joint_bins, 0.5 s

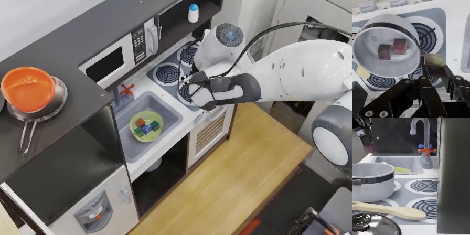R joints -2 33 -10 -105 7 161 -7, 734 -145 116, 39 -10 -91, 17 98 -3, 24. Camera 226 446 1031, 40 -40 -82, -71 -71 0

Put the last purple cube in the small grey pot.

117 133 127 140 130 114 121 0
